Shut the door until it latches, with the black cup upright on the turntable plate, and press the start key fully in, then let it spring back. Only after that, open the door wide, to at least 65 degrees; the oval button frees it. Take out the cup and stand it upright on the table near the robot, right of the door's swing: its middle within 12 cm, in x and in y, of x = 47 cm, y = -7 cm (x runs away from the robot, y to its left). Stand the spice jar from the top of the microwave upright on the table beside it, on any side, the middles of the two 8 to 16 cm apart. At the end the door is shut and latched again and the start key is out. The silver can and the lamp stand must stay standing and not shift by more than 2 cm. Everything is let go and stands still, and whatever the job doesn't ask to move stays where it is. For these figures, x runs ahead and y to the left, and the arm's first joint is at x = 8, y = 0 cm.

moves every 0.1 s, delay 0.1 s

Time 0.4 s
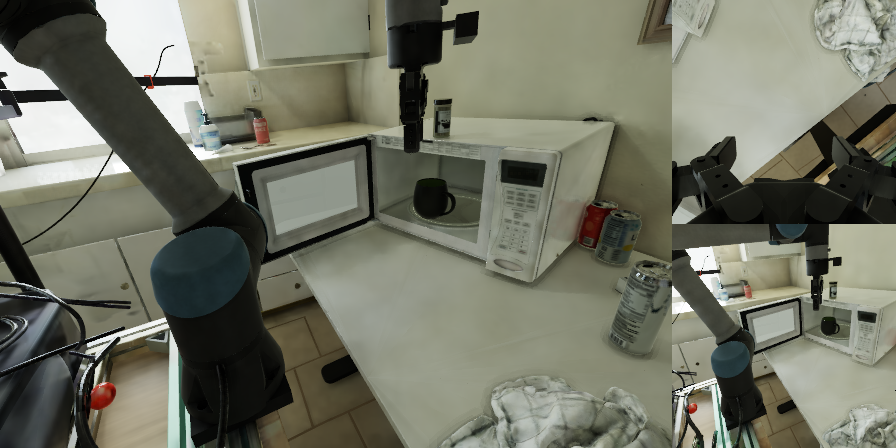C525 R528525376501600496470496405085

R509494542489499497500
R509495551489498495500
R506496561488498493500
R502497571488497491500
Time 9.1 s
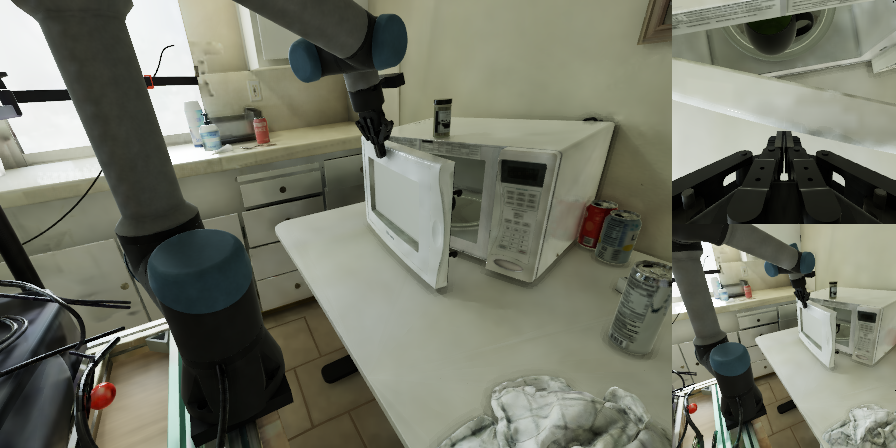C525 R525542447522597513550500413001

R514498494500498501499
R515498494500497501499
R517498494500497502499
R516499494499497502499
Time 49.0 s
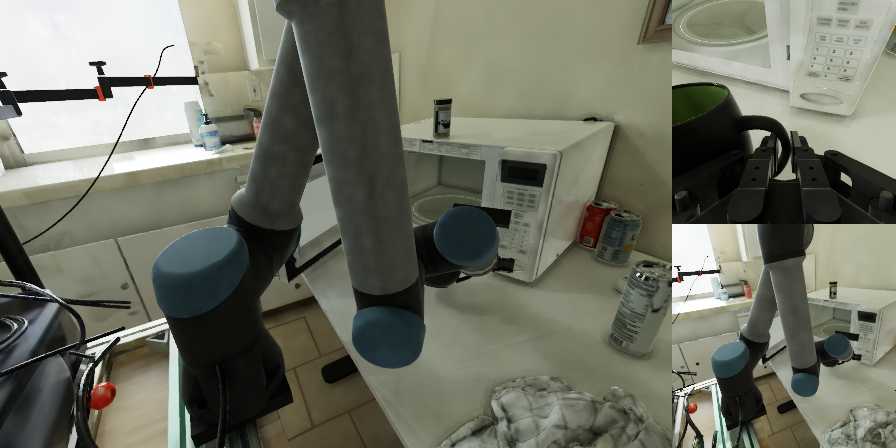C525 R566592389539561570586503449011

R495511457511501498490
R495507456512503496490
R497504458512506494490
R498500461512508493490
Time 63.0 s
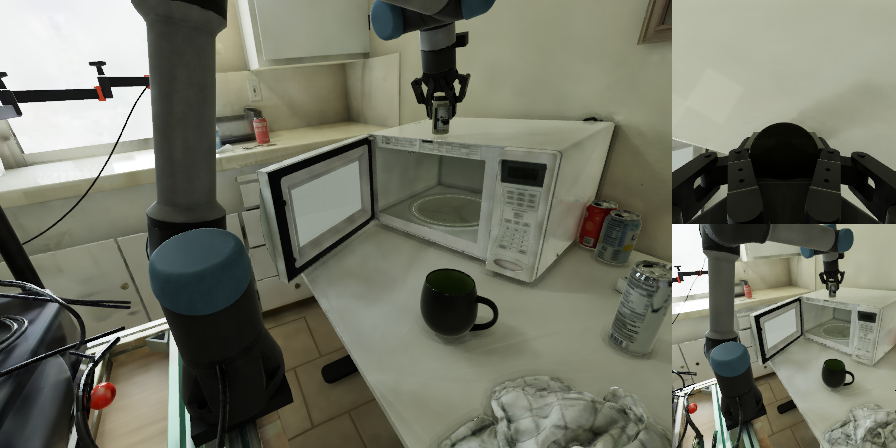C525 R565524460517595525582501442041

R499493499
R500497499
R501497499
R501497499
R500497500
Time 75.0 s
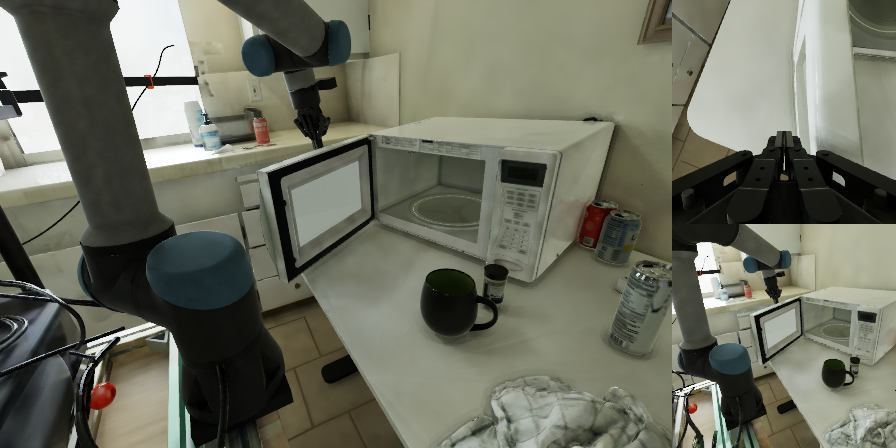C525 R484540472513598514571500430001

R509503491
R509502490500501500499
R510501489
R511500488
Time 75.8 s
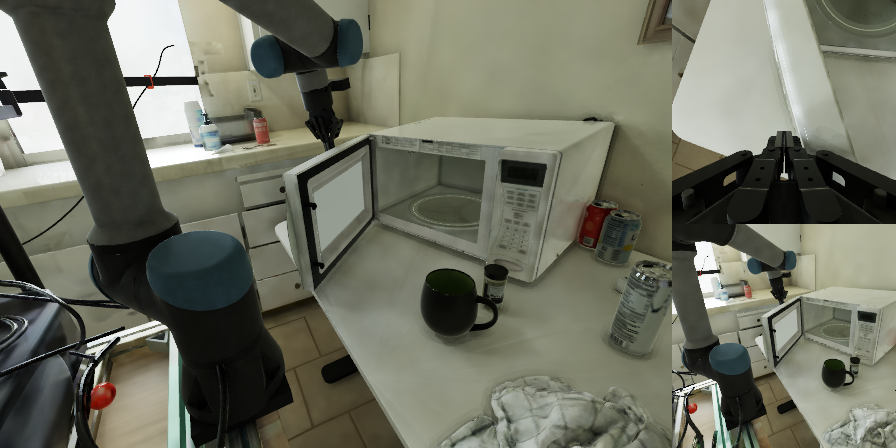C525 R492541465514598513570500429001

R510500489
R511500489
R511500489
R512500488500501500499
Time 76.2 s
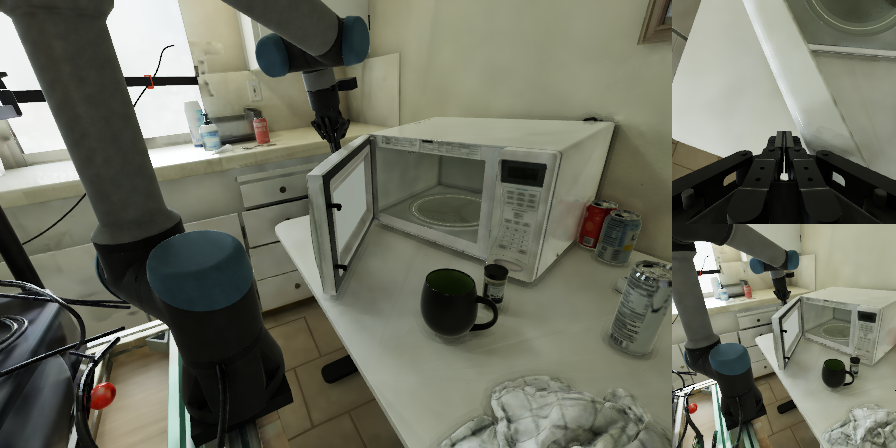C525 R497541461513598513569500428001

R512500489
R512500489
R512500489
R512500488500501500499
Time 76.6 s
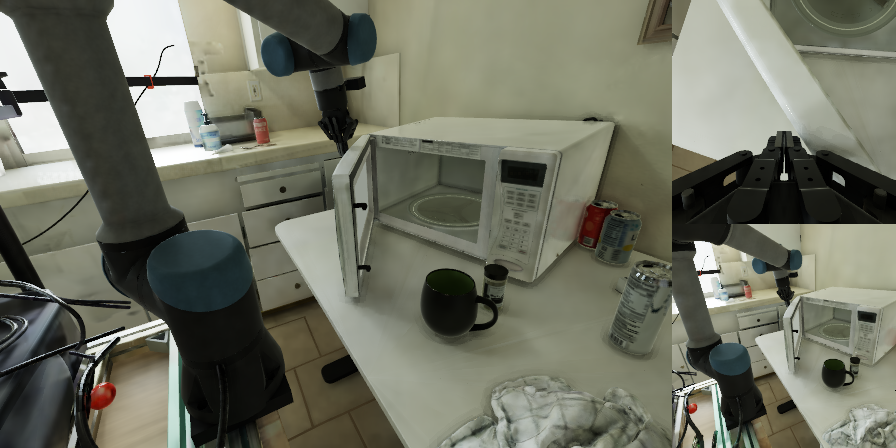C525 R501541457513598513569500427001

R511500489
R511500490
R511500490500501500499
R513499490
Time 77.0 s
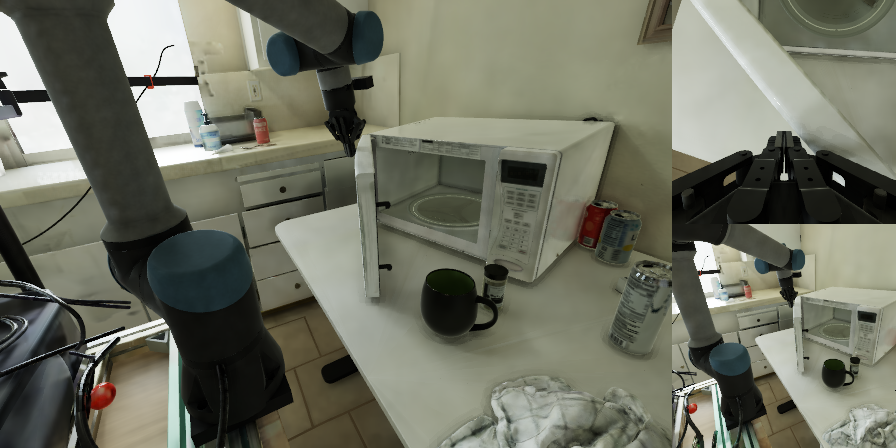C525 R506541454514598513568500427001

R513499490
R513500490
R512500490500501501499
R513500490
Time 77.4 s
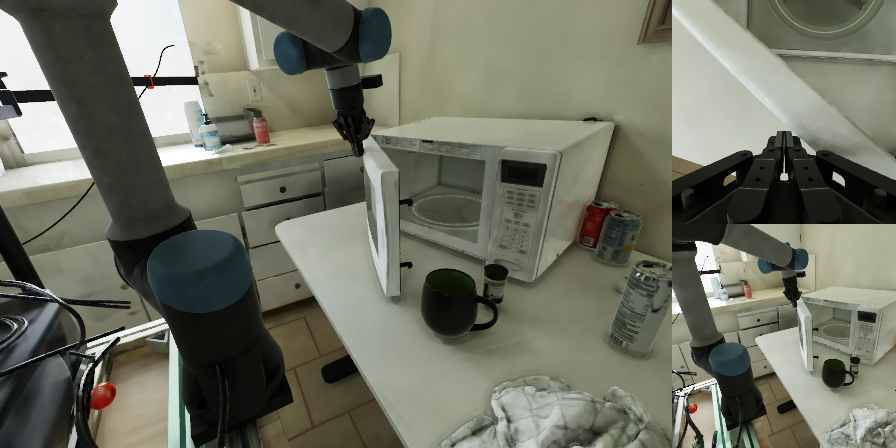C525 R511541451514598512567500426001

R512500491
R512500491
R512500492
R513500492
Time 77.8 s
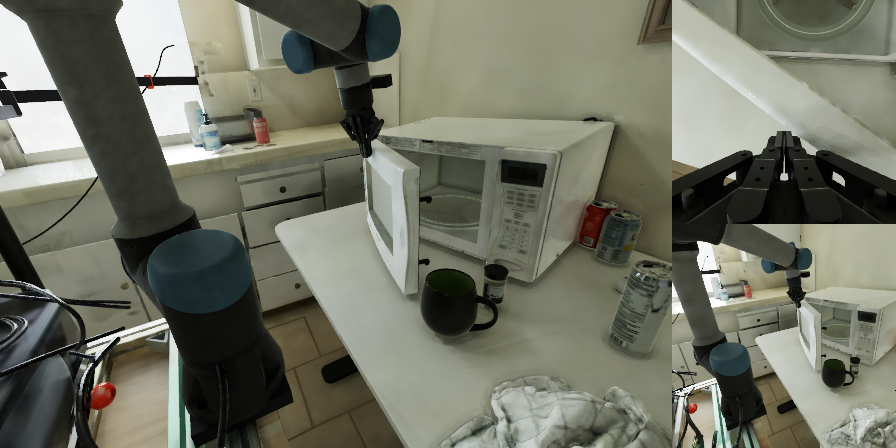C525 R516541448513598512567500425001

R514499492500501500499
R514499492
R514500492
R514500492
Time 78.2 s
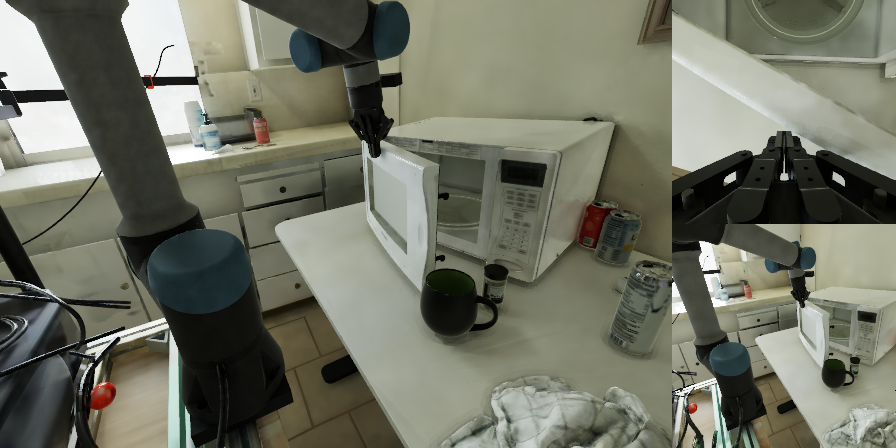C525 R521541445513598512566500425001

R513500493
R514500494
R514501495500501500499
R516500495
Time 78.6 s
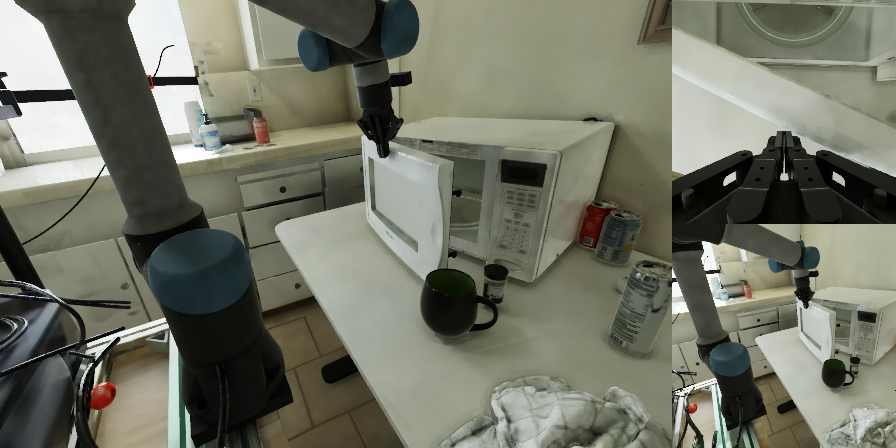C525 R526541442513598512566500425001

R516500495
R516500495
R515500495
R516500496500501501499
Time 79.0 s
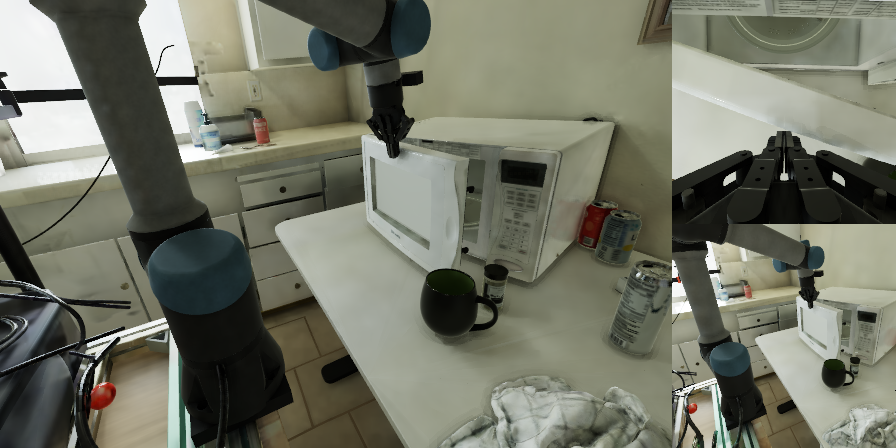C525 R531541440513598512565500424001

R515500496
R515500498
R515500499
R516500500
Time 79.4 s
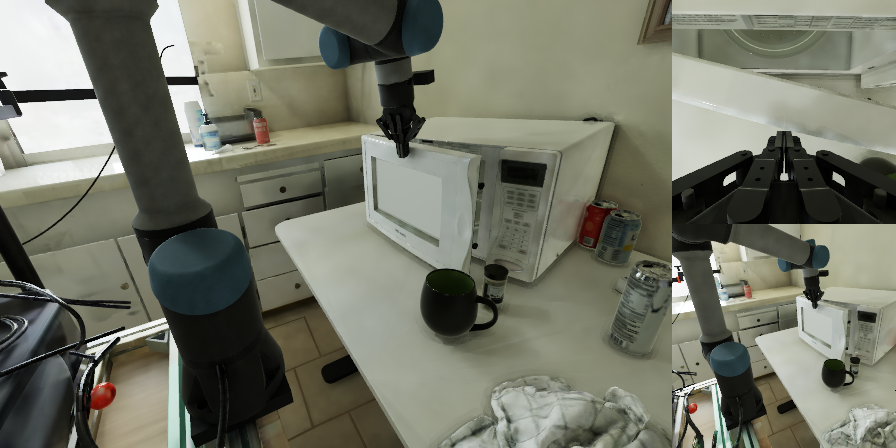C525 R537541439513599511564501424001

R516500500
R516500500500501500499
R516500500
R516500500
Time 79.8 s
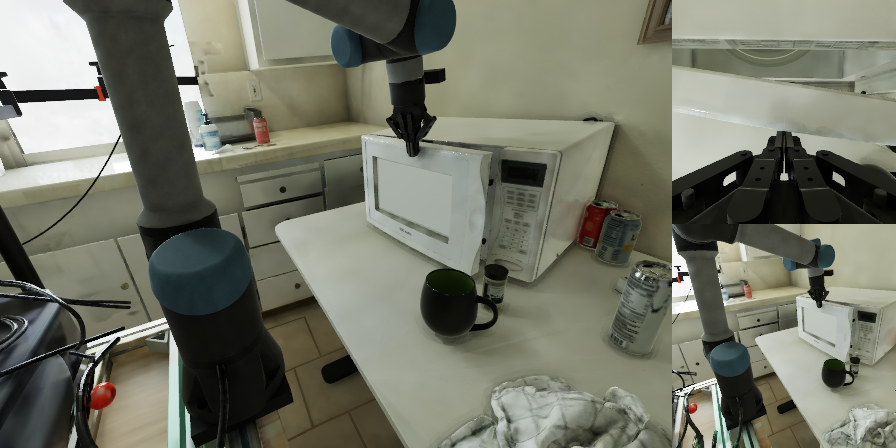C525 R543541439513599511564500423001

R515500500
R510500501
R506500502
R504500503
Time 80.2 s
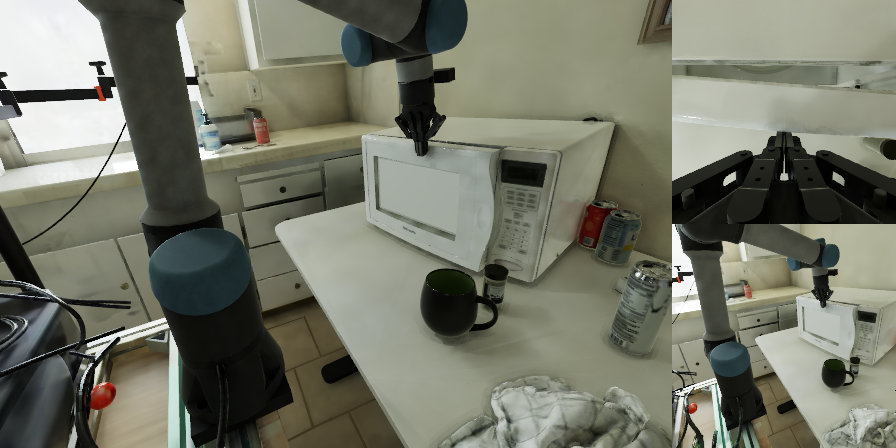C525 R547541439513599511564500423001

R505500504
R505500504
R505500504
R504500504
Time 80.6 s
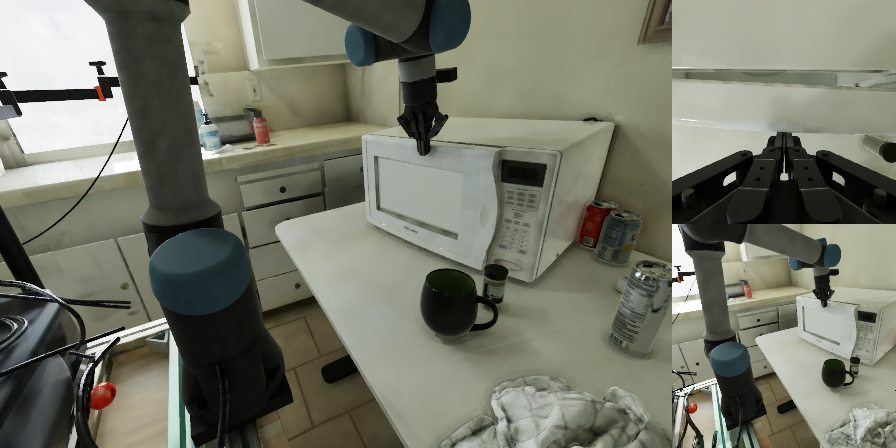C525 R549541440513599511564500423001

R504500504
R504500505
R504500505
R502500504
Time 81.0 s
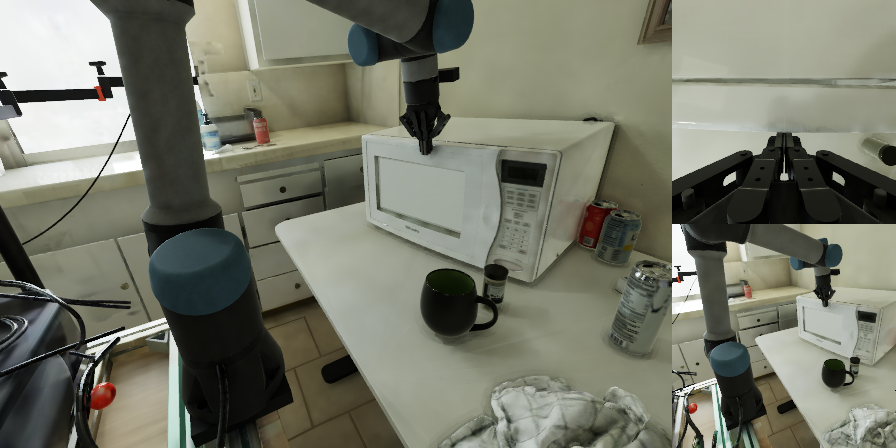C525 R551541441513599511564500423001

R500500502
hold
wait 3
R497495499
R494490497
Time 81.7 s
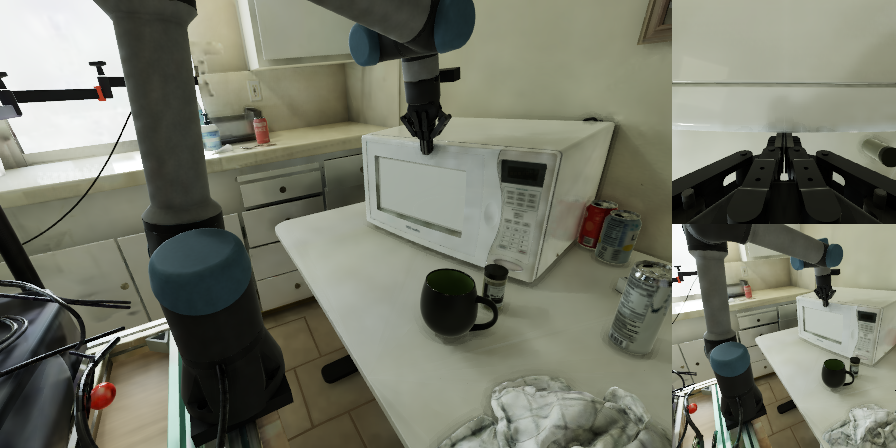C525 R551541441513599511564500423001

R491487495
R491486494
R491486494
R493490495
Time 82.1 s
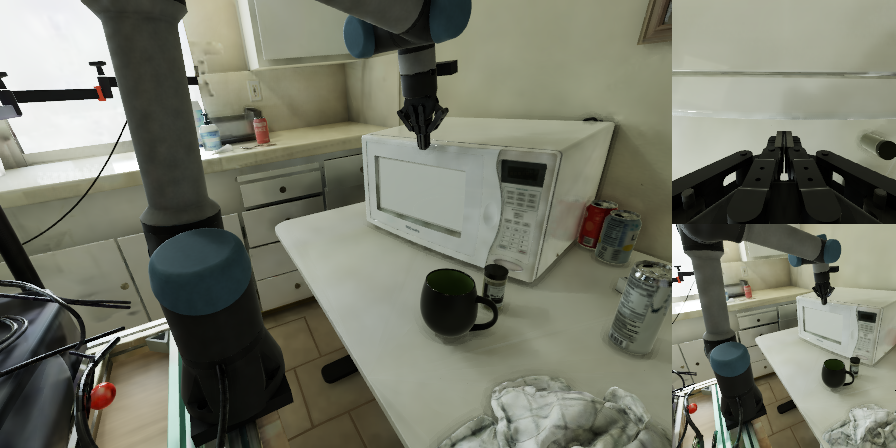C525 R548537440513599511564500423001

R493490495500500500540
R493489494500500500540
R491486493500500500540
R491486493501500500540
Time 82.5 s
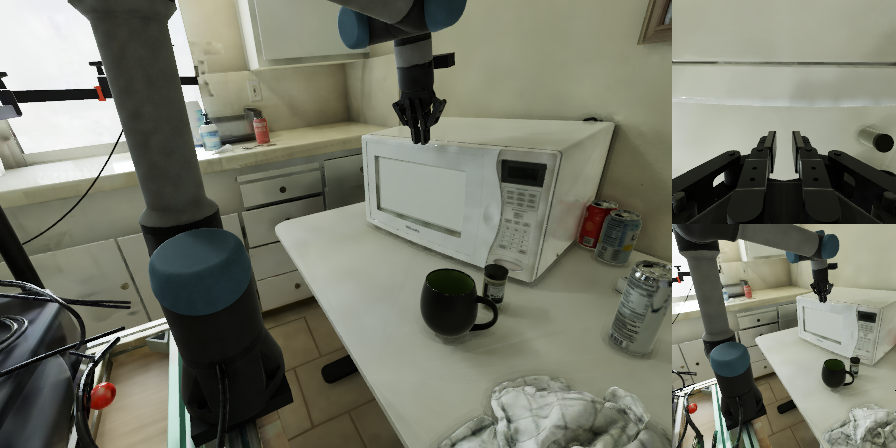C525 R546533438513599511564500423022

R491486493501500500540
R494490494500500500540
R496495497500500500533
R499498499500500500521
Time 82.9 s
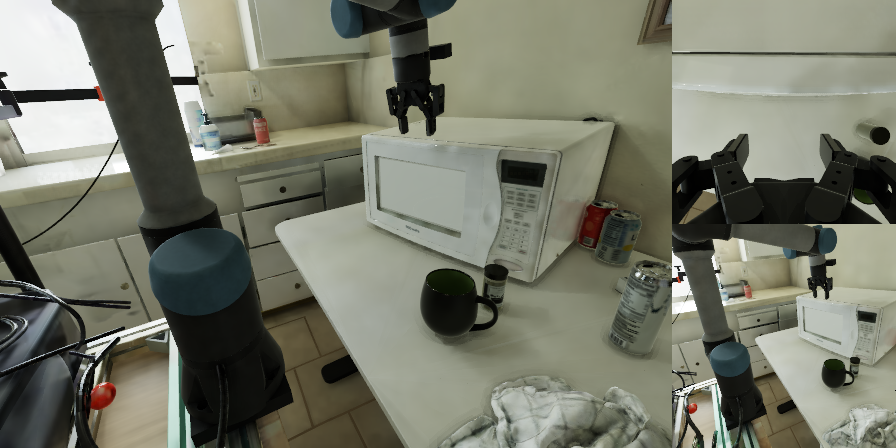C525 R544529436513599511564501423070

R499499500500500500509
hold
hold
hold
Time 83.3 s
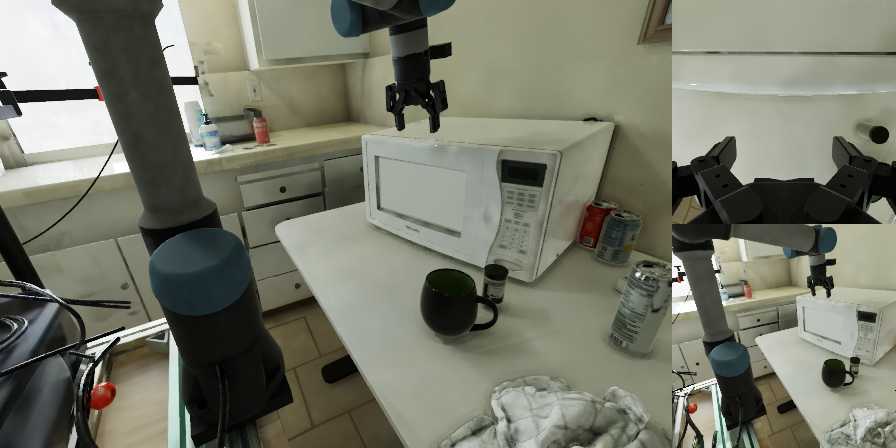C525 R544529436513599511564500423085

hold
hold
hold
hold
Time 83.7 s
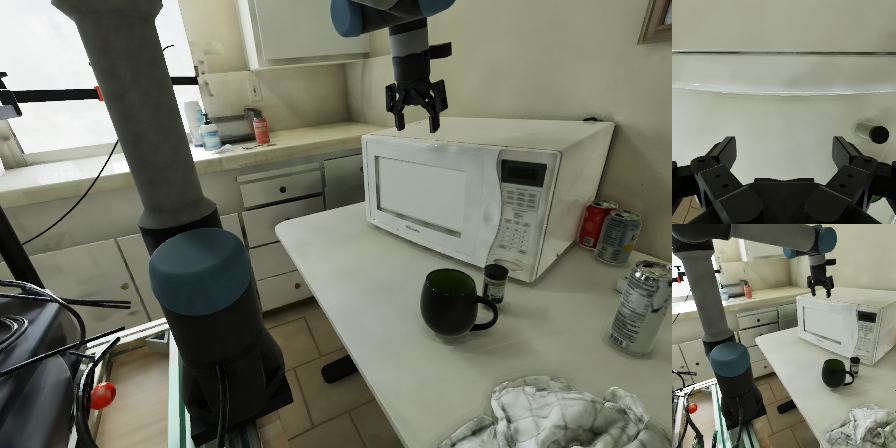C525 R544529436513599511564500423085

hold
hold
hold
hold
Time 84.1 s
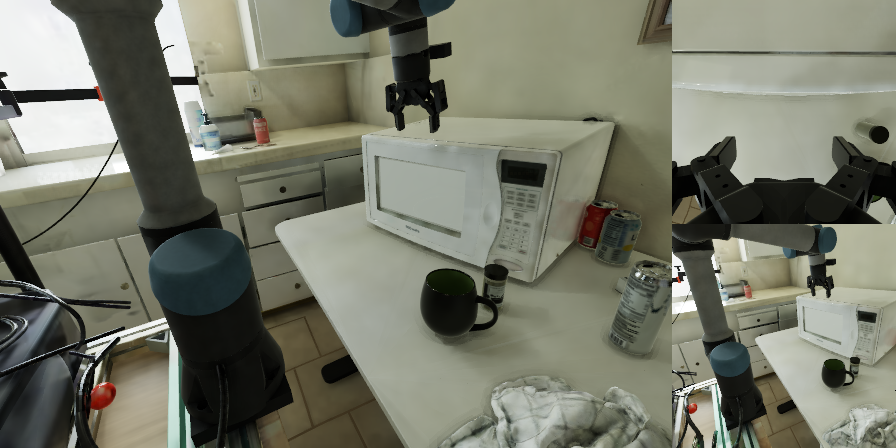C525 R544529436513599511564500423085

hold
hold
hold
hold
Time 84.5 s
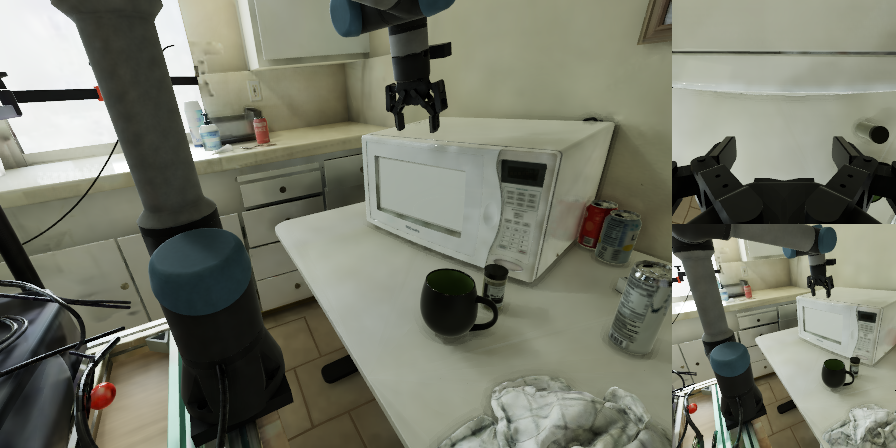C525 R543529436513599511564500423085

done
